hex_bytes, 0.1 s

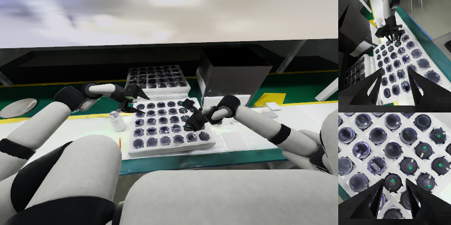R 103 488 392, -43 83 34, 61 -1 79, 52. L -103 340 370, 77 63 13, -24 46 -85, 61. Base. Camera 568, 0 72 69, 100 0 0

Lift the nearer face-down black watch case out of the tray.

7FD7F980480A7F88016CB800800800800800800550800800800
